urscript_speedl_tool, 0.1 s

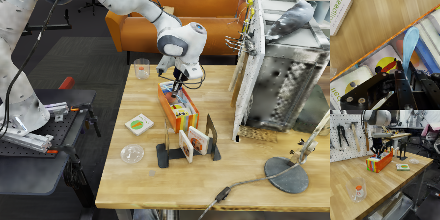R 44 637 821, -23 97 12, 30 -5 95, 11. Camera 724, 0 67 74, 100 0 0

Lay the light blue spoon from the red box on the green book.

speedl(in_tool([0.002, 0.000, -0.007, 0.00, 0.00, 0.00]), a=5)
rq_move(255)
